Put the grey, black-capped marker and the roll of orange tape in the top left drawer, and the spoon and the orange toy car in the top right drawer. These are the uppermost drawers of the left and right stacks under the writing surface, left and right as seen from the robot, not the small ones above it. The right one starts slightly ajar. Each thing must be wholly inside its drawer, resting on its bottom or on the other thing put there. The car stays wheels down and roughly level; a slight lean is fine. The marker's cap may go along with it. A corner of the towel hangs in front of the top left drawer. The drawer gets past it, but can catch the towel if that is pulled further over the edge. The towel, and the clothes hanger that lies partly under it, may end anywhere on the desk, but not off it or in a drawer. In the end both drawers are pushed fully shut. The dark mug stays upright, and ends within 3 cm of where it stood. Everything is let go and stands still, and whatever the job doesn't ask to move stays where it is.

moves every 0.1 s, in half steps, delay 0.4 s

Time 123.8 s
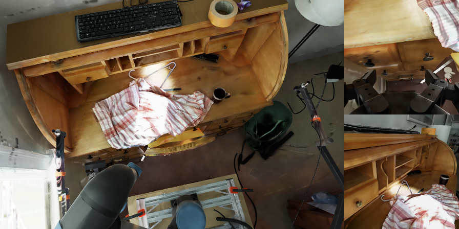C571 R407780277482581556598509518084

R458520492
R465516494
R465514494499502496500
R463512495500504494500
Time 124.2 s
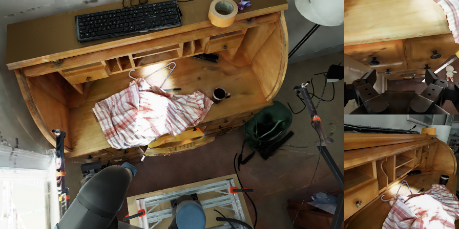C571 R402782275483581556598508517084

R462510496500504494500
R459510496500504494500
R460510498500504494500
R462508499
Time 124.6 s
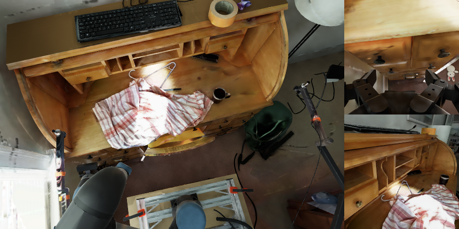C571 R397784274485581556598507517084

R466508498
R469508498
R472508498500502497500
R475506499
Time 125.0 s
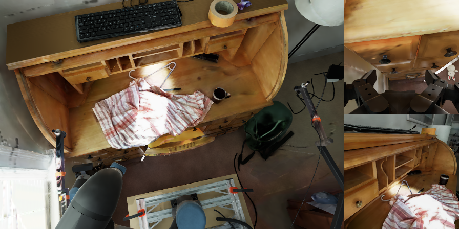C571 R393785274487582556599505516084

R477506499500502494500
R480506499
R483504499
R484504501
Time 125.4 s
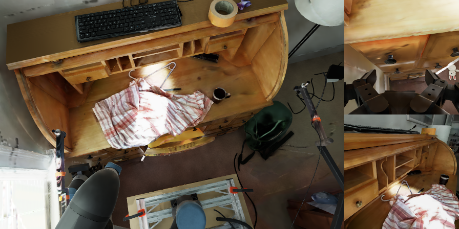C571 R388786274488582557599504515084

R487504501
R487504501
R490504501
R490504501
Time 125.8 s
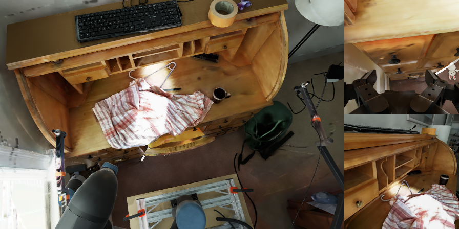C571 R385787273490582557599502514084

R492502500500502497500
R493502501
R493502501
R494502500
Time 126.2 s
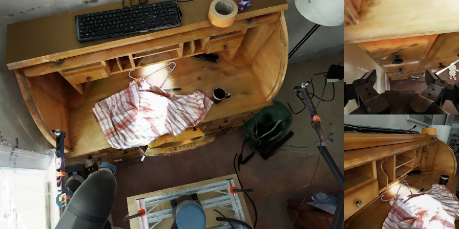C571 R383787273490582557599502514084

R494502500
R494502500
R494502500
R494502500
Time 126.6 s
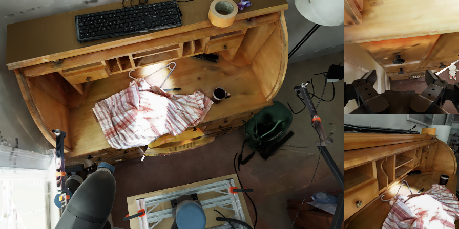C571 R382787273491582557599501514084

R494502500
R494502500
R494502502500502497500
R496502501
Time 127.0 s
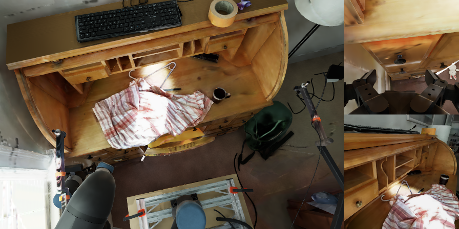C571 R381788273492582557599501513084

hold
hold
hold
hold
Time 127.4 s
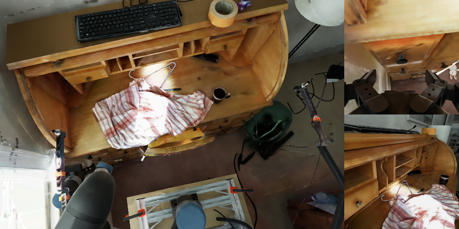C571 R380788273492582557599501513084

hold
hold
R501510507500500500492
R501520513500500500492
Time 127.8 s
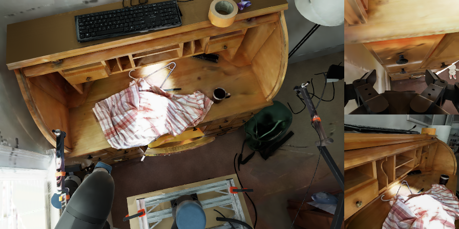C571 R380788273493582557599500513084

R499528520500500500478
R499534525500500500478
R498538528500500500481
R497540530500500500486
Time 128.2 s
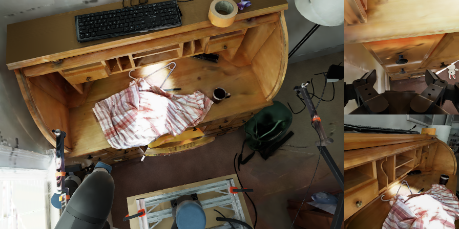C571 R380788273493582557599500512084

R497534527500500500492
R497534527500500500486
R497534527501500501486
R498536528500500503486
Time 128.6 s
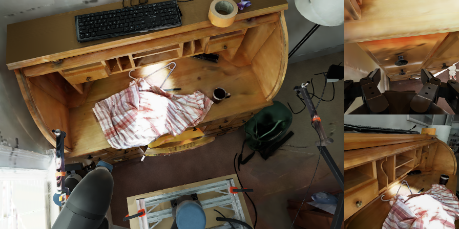C571 R380792276493582557599499512066

R497538530
R497530524499500501492
R497528521
R497526521
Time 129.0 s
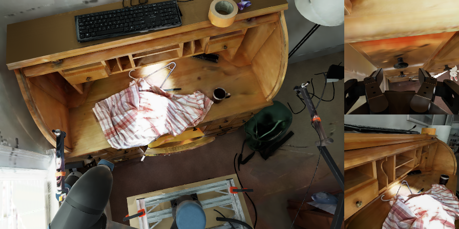C571 R379797279494582557599499512059

R498522518
R499518517
R498512513500498500492
R500508508501498501492
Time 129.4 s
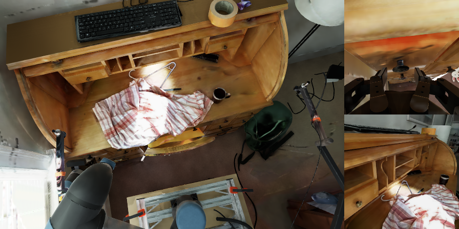C571 R379801281493582557599500512048

R500504506501500501492
R500502506
hold
hold
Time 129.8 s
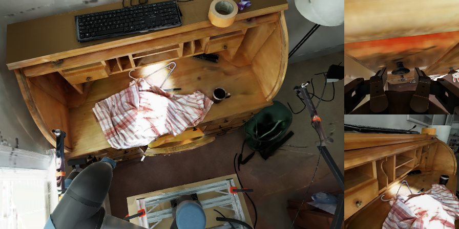C571 R379803283493582557599499512048

hold
hold
hold
hold
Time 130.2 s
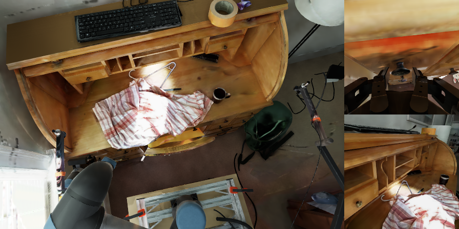C571 R379803283493582557599500513040

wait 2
R500500497499498499460
R500500497499498499460
R500500497499498499460
hold
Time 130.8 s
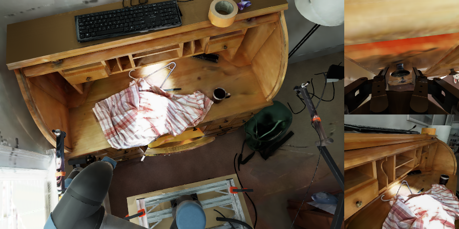C571 R379803284493582557599500512040

R500498500500500500467
R501496499500500500469
R501496499500500500469
R501496499500500500469
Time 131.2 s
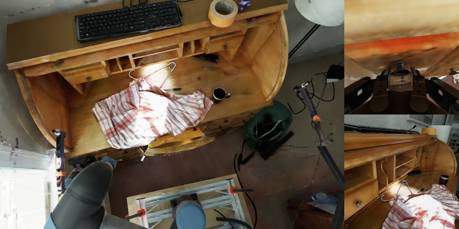C571 R379804284493582557599500513032

R501496499
R501496499
R501496499
R501496499
R503496492
R505496485
R509496474
R510496467
R512496460
R514496455500500500490
R512496460
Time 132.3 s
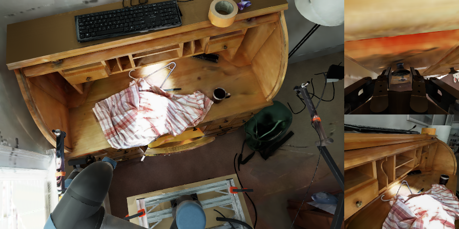C571 R379804283493582556599500513031

R514496458497500500490
R512496457
R514496455
R514496453497502500490
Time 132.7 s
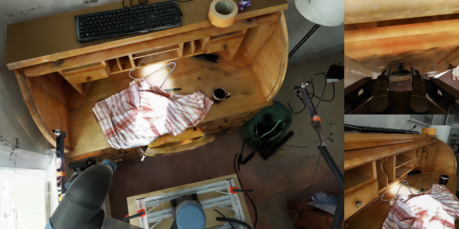C571 R380804278493582556599500513031

R514496453
R514496453497502500490
R512496460
R512496460
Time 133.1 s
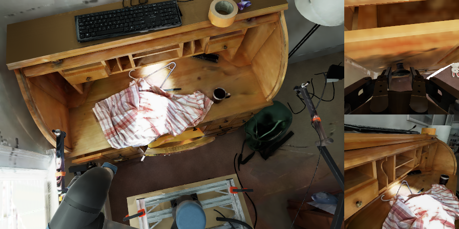C571 R382804273493583555599500513031

R512496460497500500490
R514496455
R514496455
R514496453496500498490
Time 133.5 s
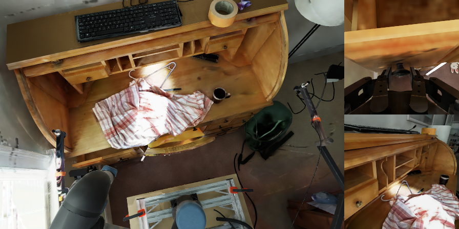C571 R383804268493584554599500513031

R514496453
R512496460
R512496460
R514496458
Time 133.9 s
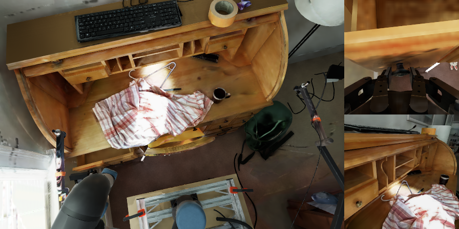C571 R385804263493584553599500513031

R514496455497500500490
R514496453
R514496453
R516496451497500500490
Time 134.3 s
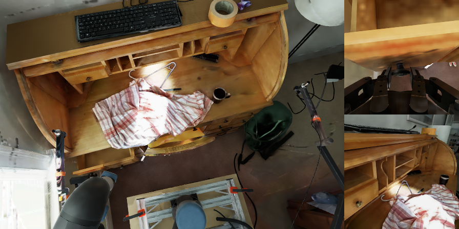C571 R386804258493585552599500513031

R512496460
R512496460
R514496461497500500490
R514496461
